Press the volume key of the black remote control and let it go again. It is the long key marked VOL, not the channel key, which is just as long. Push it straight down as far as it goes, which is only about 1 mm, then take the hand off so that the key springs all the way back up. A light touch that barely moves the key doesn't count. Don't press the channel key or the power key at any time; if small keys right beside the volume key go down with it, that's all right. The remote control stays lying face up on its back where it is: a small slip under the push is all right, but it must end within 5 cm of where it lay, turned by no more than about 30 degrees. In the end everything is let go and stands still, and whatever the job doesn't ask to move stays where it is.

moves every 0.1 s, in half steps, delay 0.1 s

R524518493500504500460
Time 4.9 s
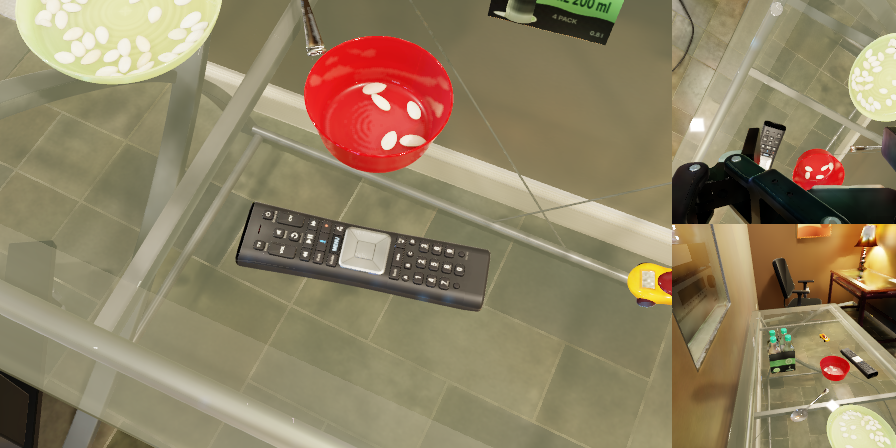C563 R449554324499600500490500599088e332469312

R545536486500508500460
R580566474500514500460
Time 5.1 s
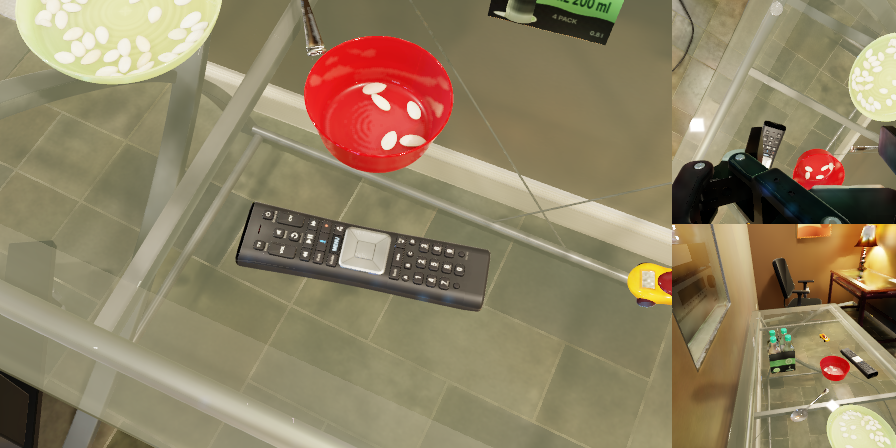C563 R450555324499600500490500600079e333468312

R606592464500518500460
R619612459498522501460
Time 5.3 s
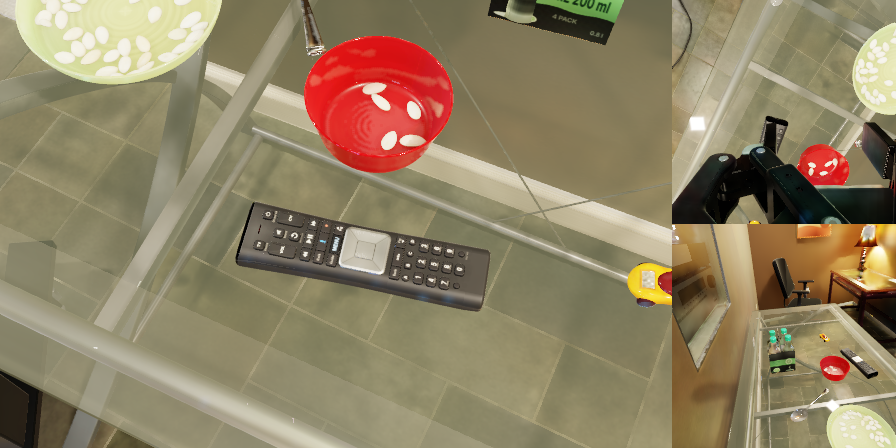C563 R455559323500600501493499600060e337467313

R624622456498522501460
R622628459497522502460
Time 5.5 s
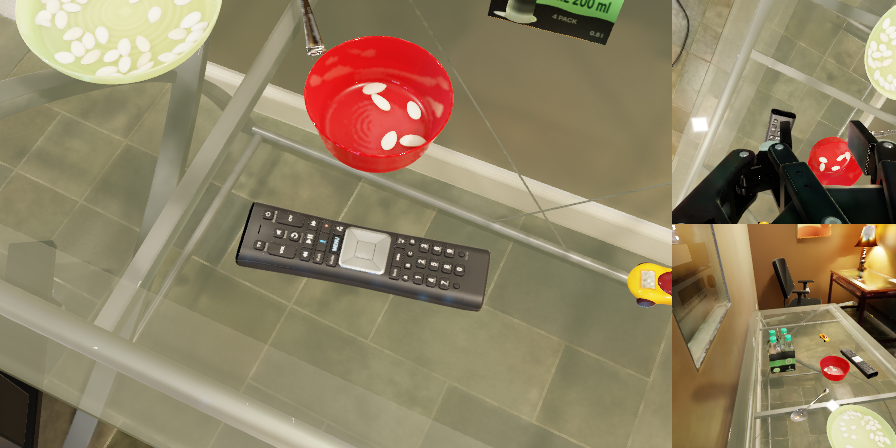C563 R462567320500600501497499600041e347465313

R620630460497522502463
R612634463497522502473
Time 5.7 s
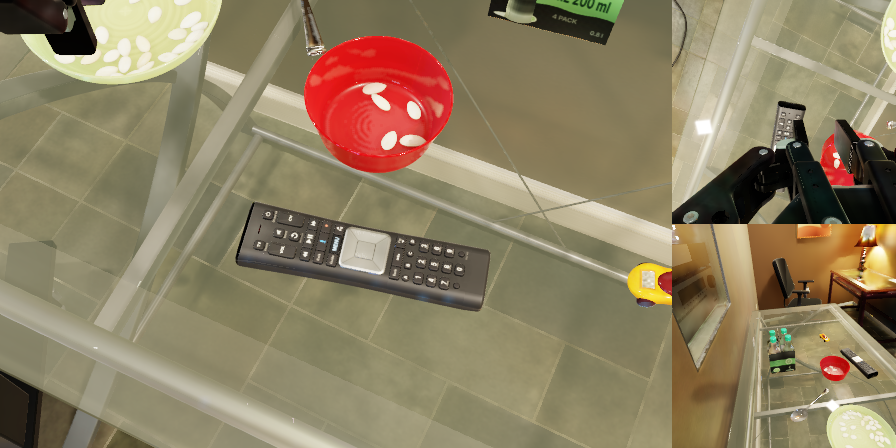C563 R470577318500600501503499600022e359464314

R606638464498522501483
R592638467497522499492
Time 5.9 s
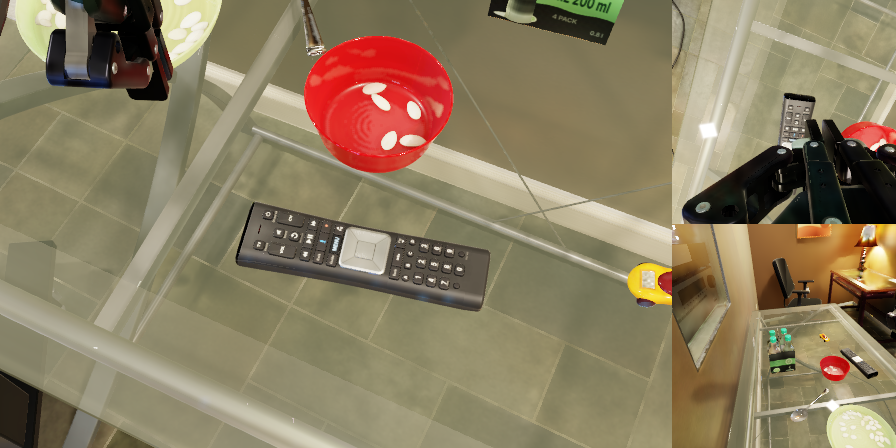C563 R476587316500600501508499600004e371465314

R581638472497522499500
R561622478497518499500
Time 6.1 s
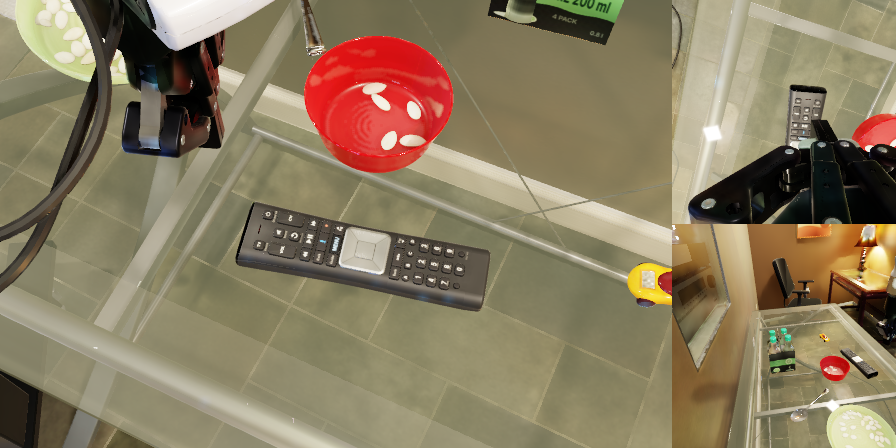C563 R482597314500600501513499599000e382467314

R548606484497516499500
R537576488497512499500
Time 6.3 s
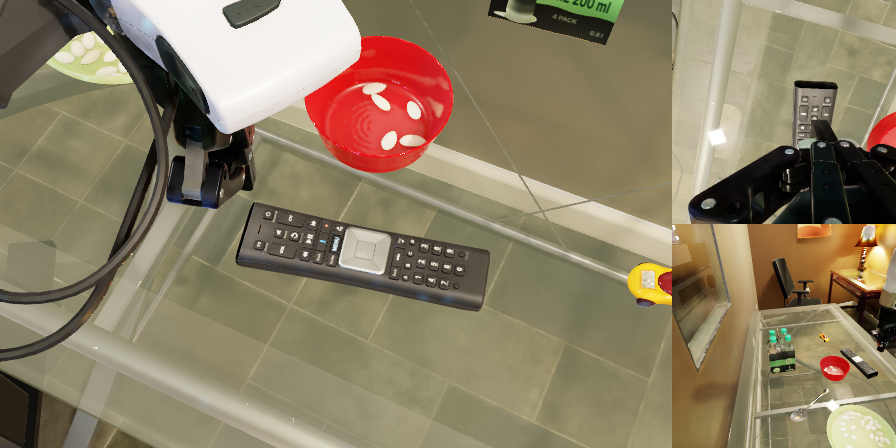C563 R485607313499600501517499599000e391470314

R528554488497510499500
R523526489498508497500
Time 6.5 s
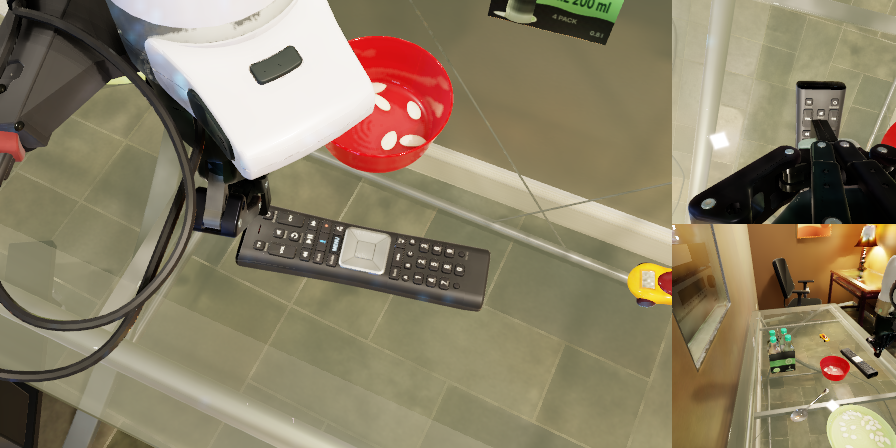C563 R486614313499600501519500598000e397473314

R520508491498506497500
R516498491
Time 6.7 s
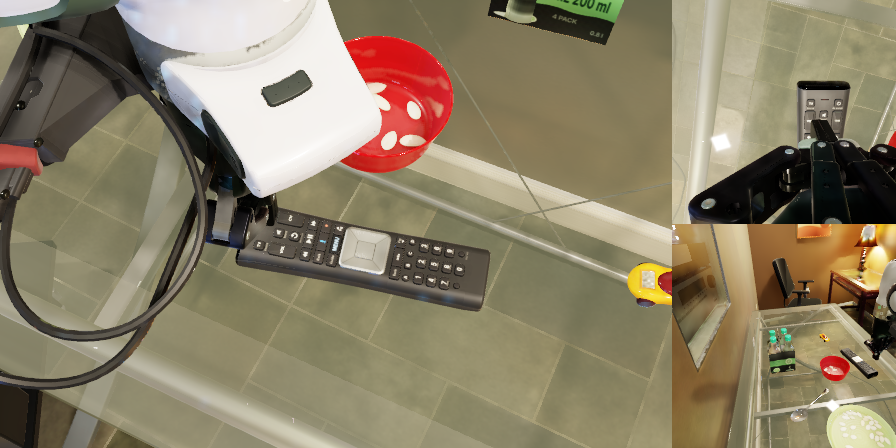C563 R487617313499600501520500598000e399474314

R514494492
R511494491
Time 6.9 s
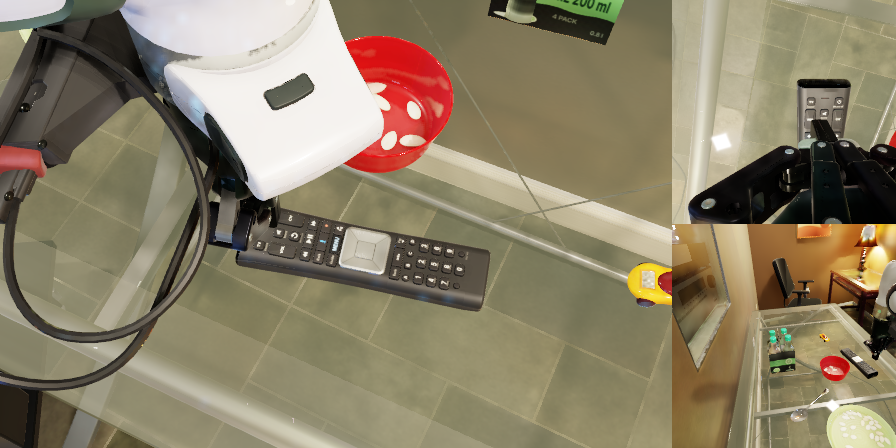C563 R488617313499600501521500598000e399474314

R511494491
R509496492
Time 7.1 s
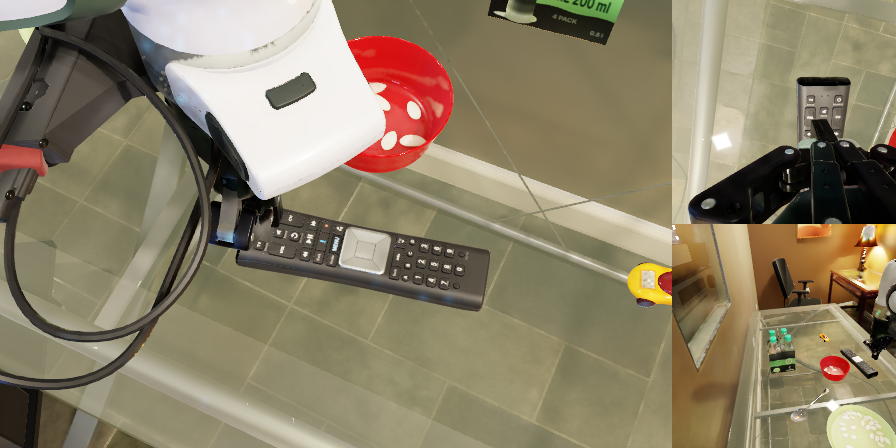C563 R488617312499600501521500598000e399474313

R506498494
R502500496
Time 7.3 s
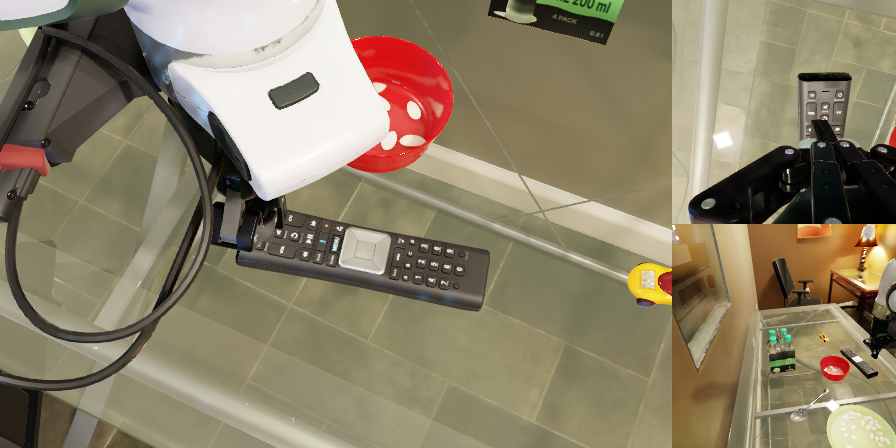C563 R489616312500600500522500598000e399474313

hold
hold
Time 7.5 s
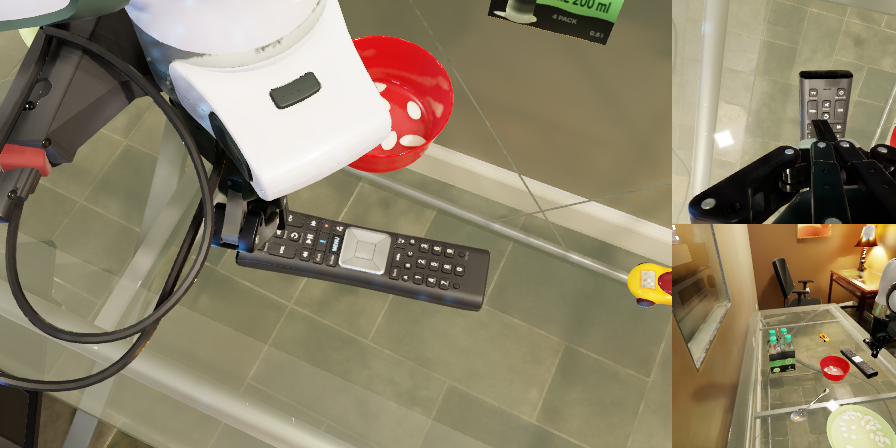C563 R489616312500600500522500598000e400474313

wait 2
R501512502
R504524502
R504538502
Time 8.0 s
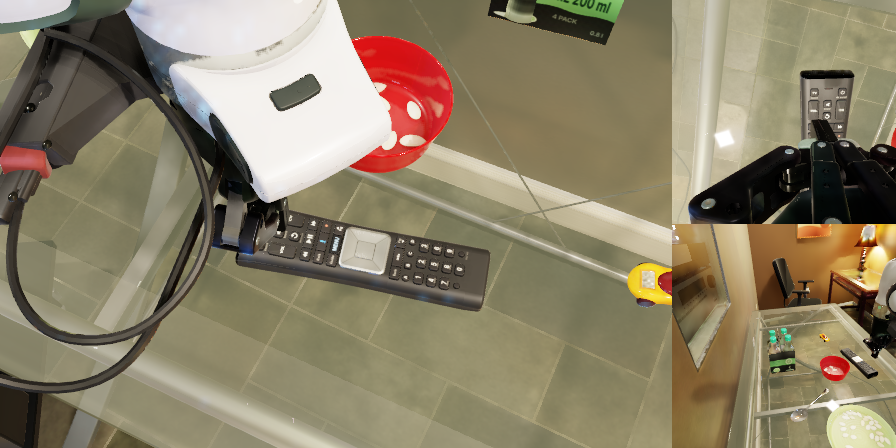C563 R489617312500600500522500598000e400474313

R505546504
R505548504
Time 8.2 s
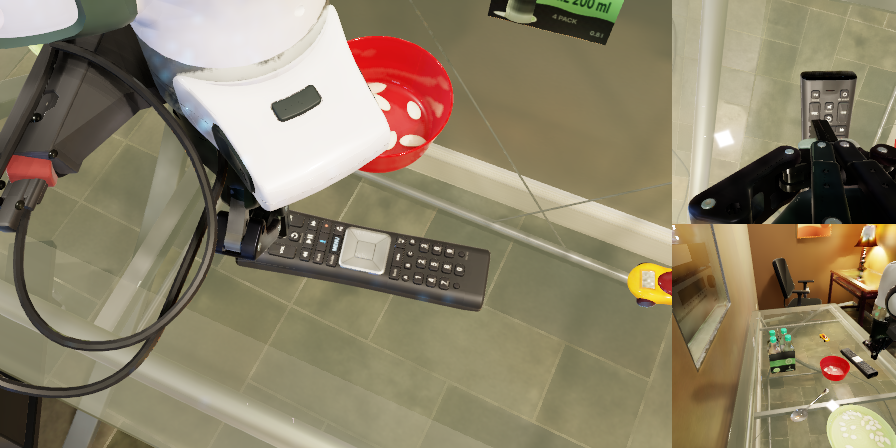C563 R489619312500600500522500598000e402475313

R505544504
R505530504
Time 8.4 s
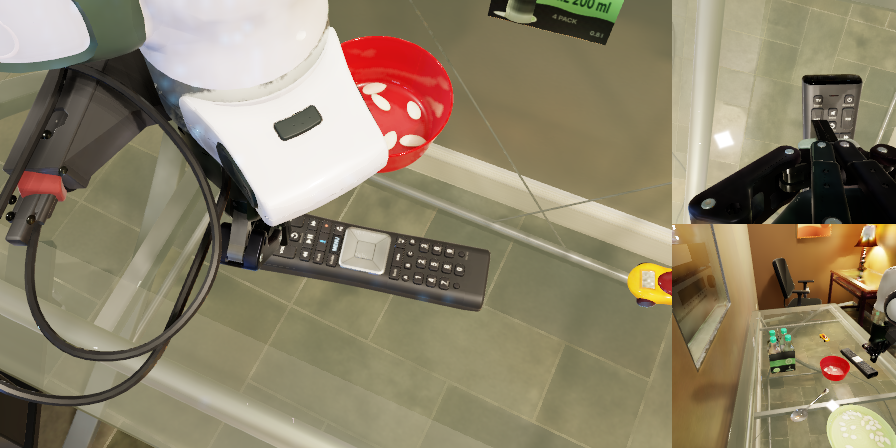C563 R489623312500600500522500598000e404477313

R505524504
R505518504
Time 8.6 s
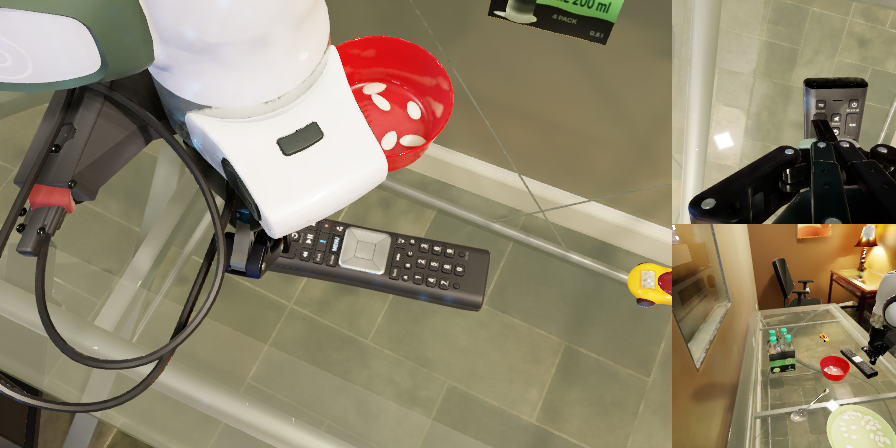C563 R489625311500600500522500598000e406478313

R505512504
R503512505
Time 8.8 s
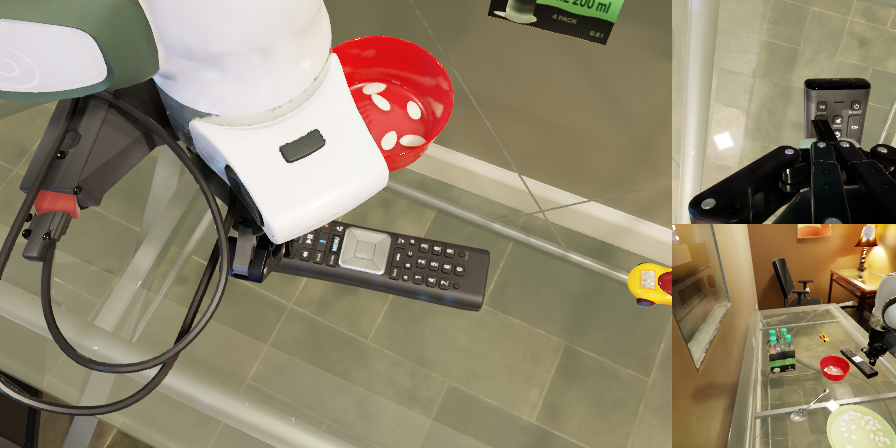C563 R489627311500600500522500598000e407479313

R503514505
R503514505
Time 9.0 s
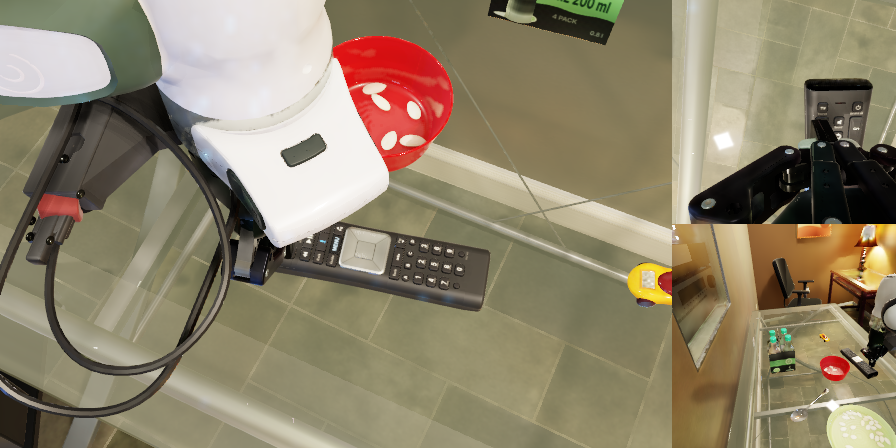C563 R489628311500600500522500598000e408479313

R502514503
R502514503
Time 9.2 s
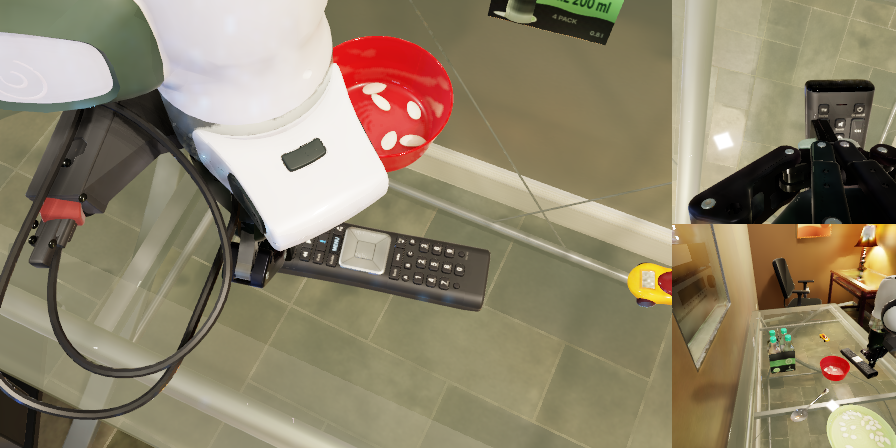C563 R489629311500600500522500598000e408480313

R502512503
R502508503
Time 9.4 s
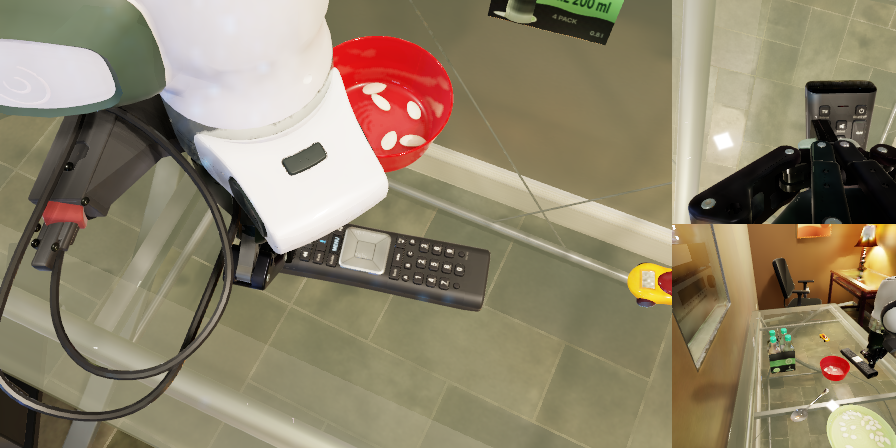C563 R490629311500600500522500598000e409480313

R500508504
R500508504
R500508504
R500508504
R500508504
R500508504
R500508504
R500508504
R499508503
R498508504
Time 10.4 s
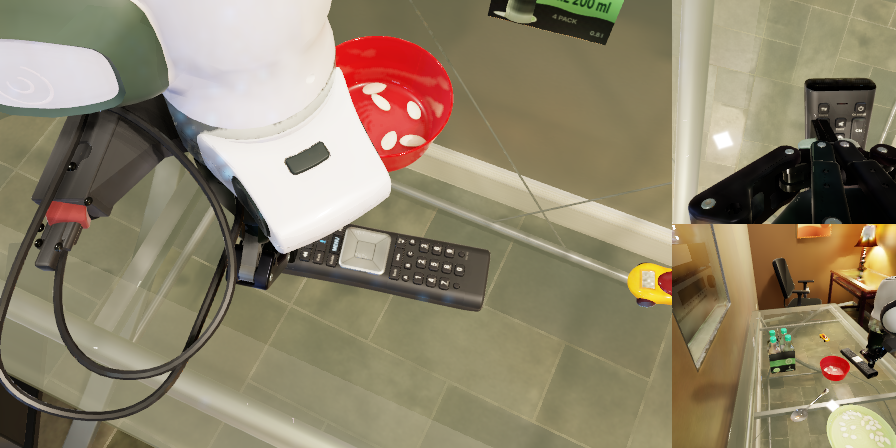C563 R490629312500600500522500598000e409480313

R498508504
R498508504
R498490504
R498472504
R498444504
R497414502
R492388502501500502540
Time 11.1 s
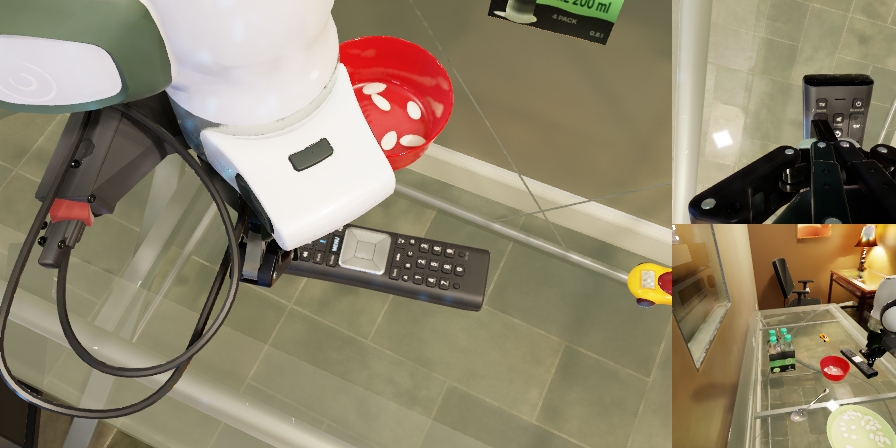C563 R491628312501600500522500598000e408480313

R488370503501500502540
R483376503499500503540
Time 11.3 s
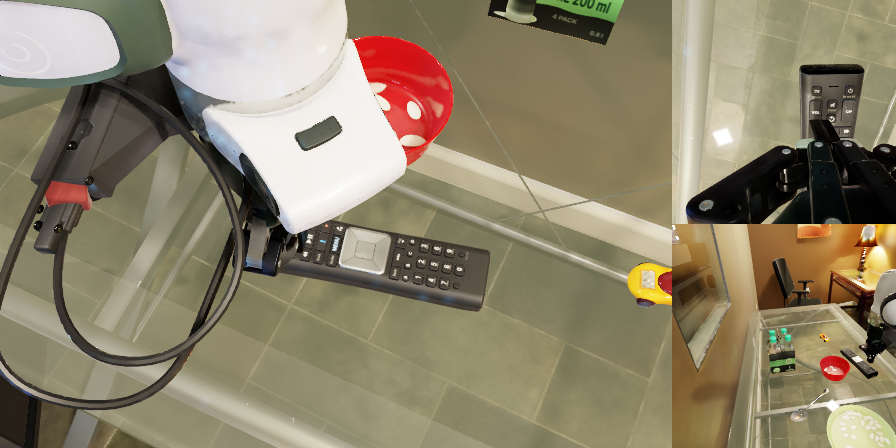C563 R492622312501600500522500598008e405477313

R479392503500500504540
R476424502500500504540
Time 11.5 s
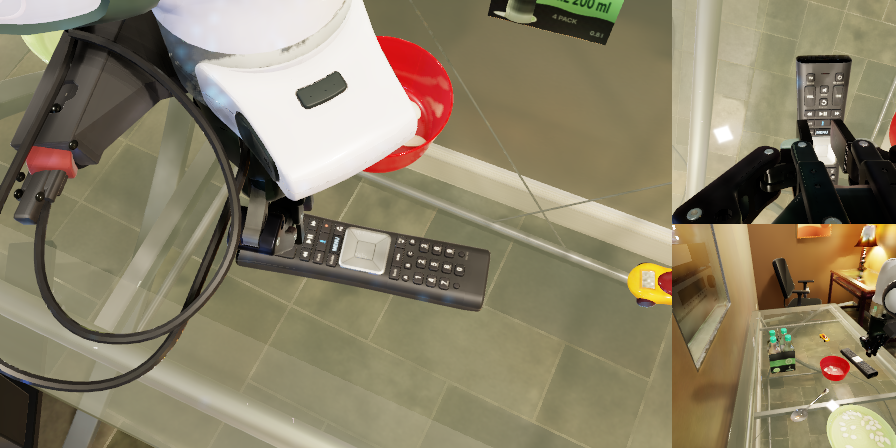C563 R493614312502600500522500598026e400475313

R479452503500500504540
R479472503500500504540
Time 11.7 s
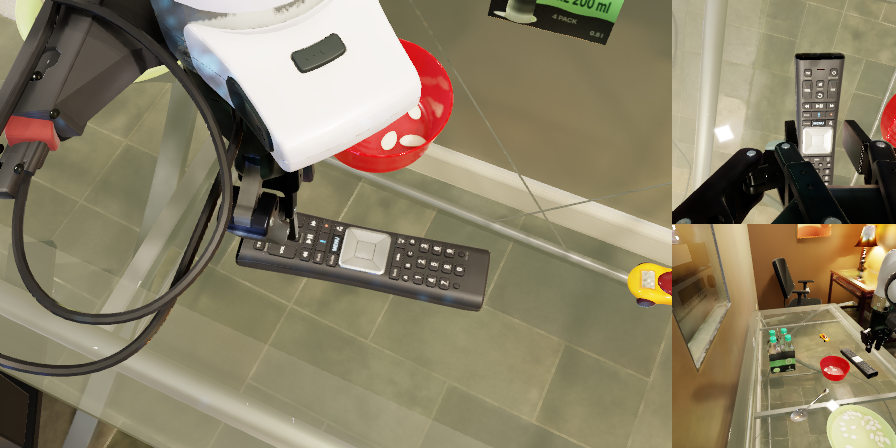C563 R492610312502600500522500597044e397473313

R479482503500500504539
R479482503500500504530
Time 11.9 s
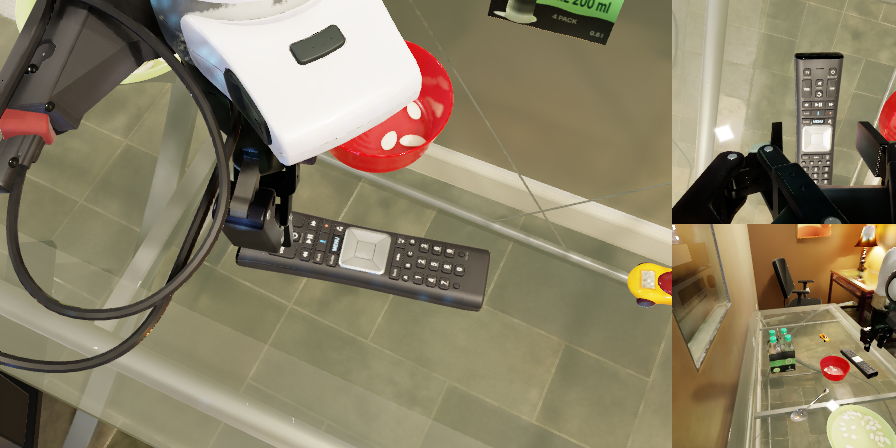C563 R492609312501600500522500597061e397473313

R479482503500500504522
R483482503501500502513
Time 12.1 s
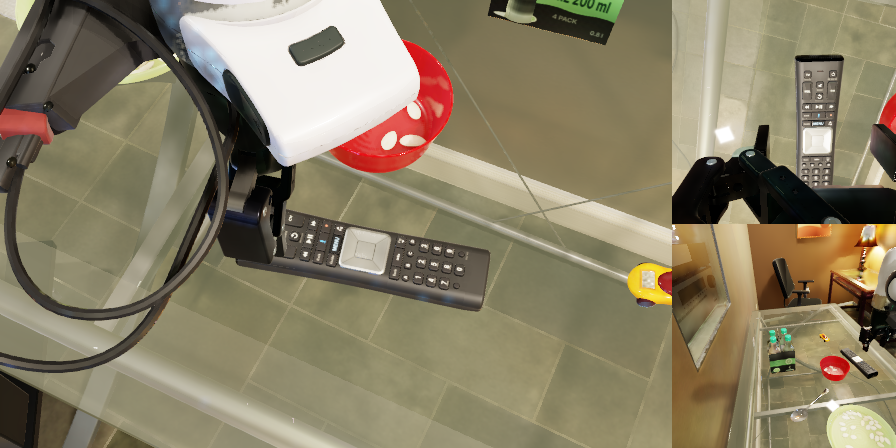C563 R492609312500600500522500597079e396472313

R488482503
R490488503
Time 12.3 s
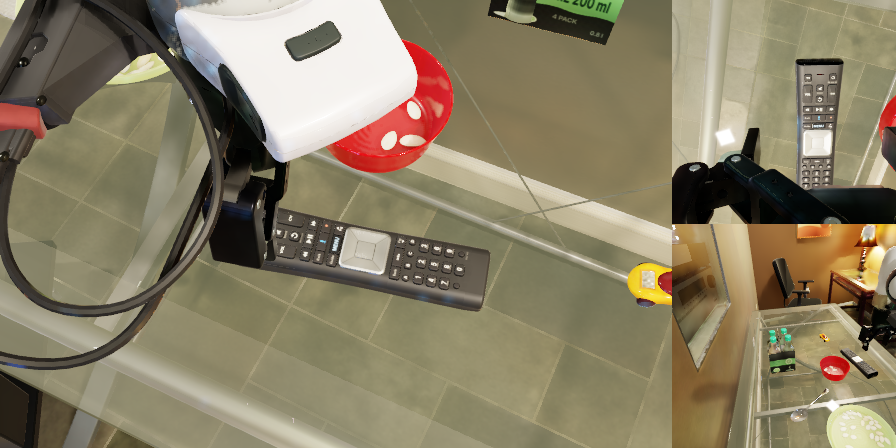C563 R491608312500600500522500597088e396472313

R490494503
R495500503
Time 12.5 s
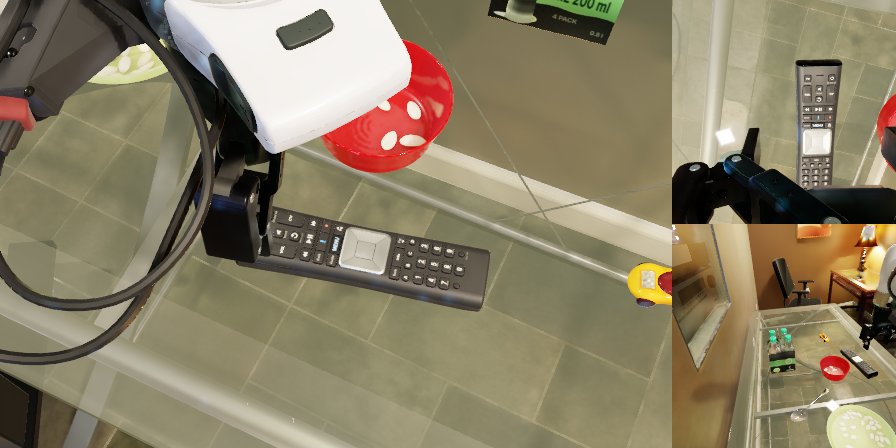C563 R490607312500600500522500597088e394471313

R498504501
R501504502
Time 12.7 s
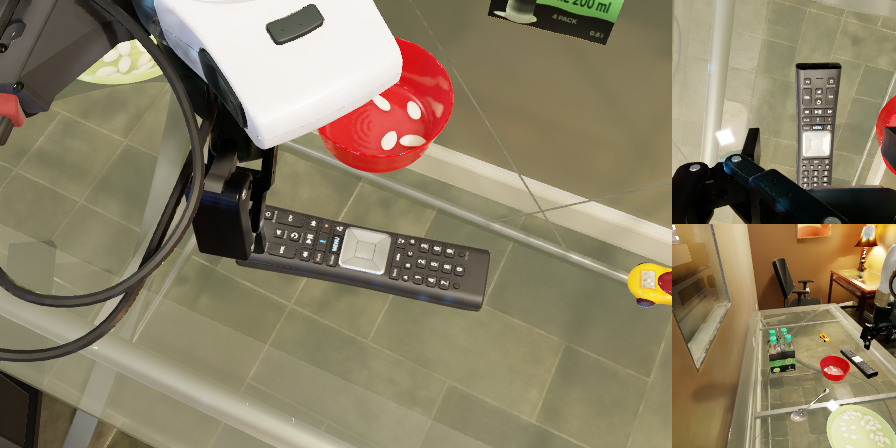C563 R489606312500600500522500597088e393471313

R504504500
R505502501
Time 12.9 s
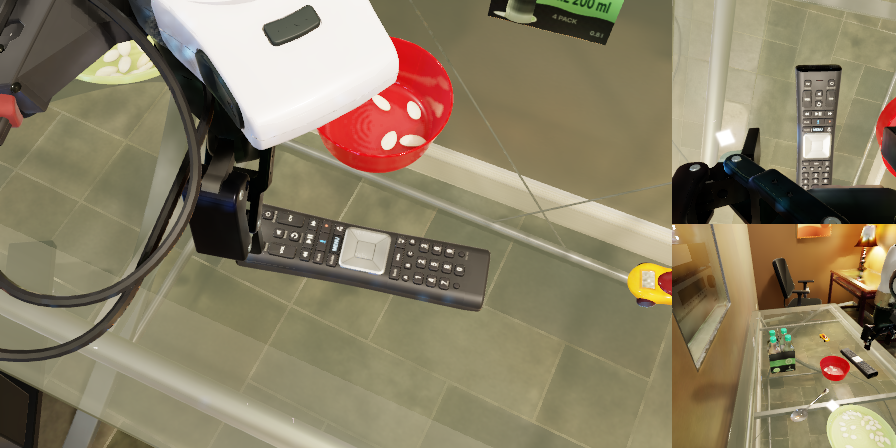C563 R489606312500600500522500597088e393471313

R505502501
R505502501
R505502501
R505502501
R505502501
R505502501
R504502500
R506502499
R504502500
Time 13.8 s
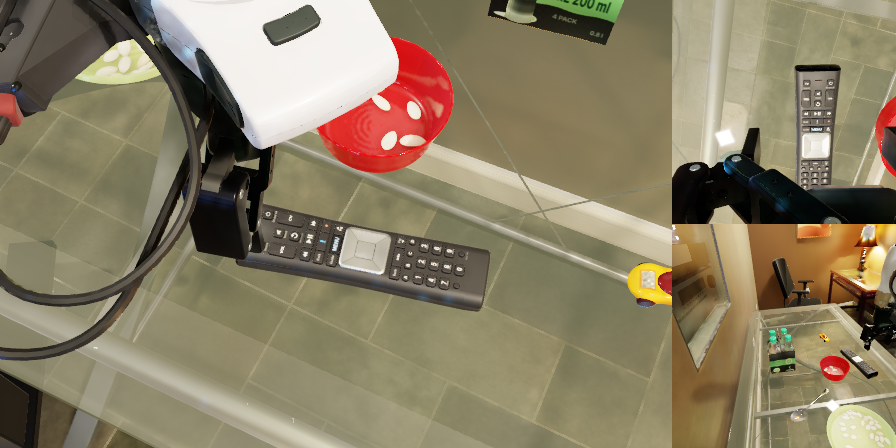C563 R489606312500600500522500597088e393471313

R503502498
R503502498
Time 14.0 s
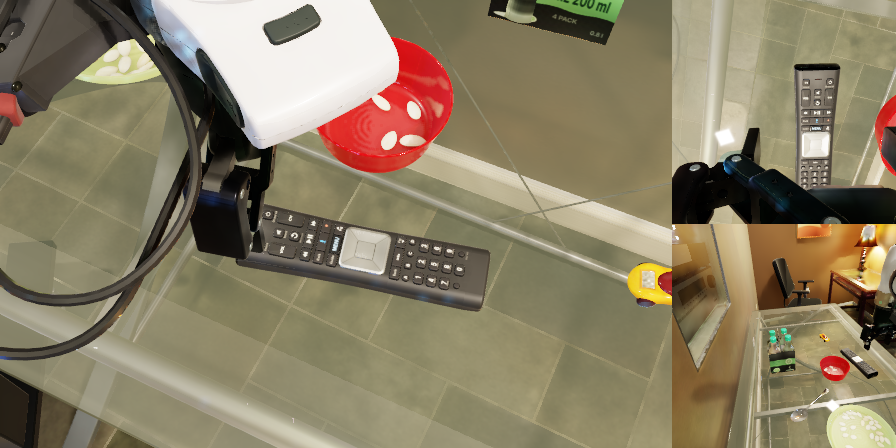C563 R489607312500600500523500597088e394471313

R503502498
hold
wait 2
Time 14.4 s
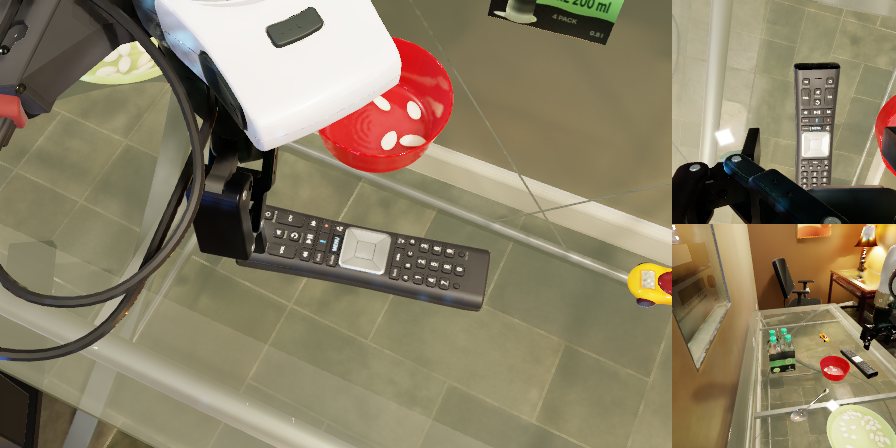C563 R490607312500600500523500597088e394471313

done
